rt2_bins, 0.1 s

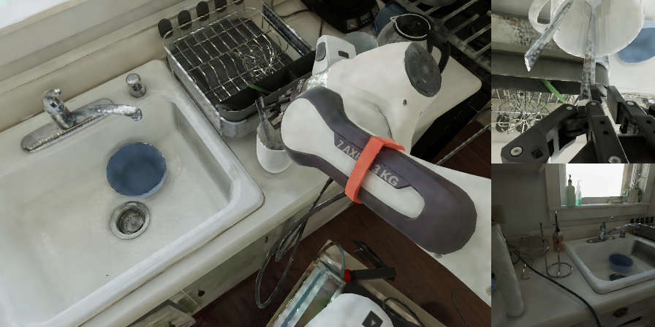R 335 -341 215, 62 -2 -78, 6 100 2, 11. Camera 106 34 816, 28 -36 -89, -78 -63 0

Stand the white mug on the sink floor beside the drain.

0 128 128 128 128 128 128 145
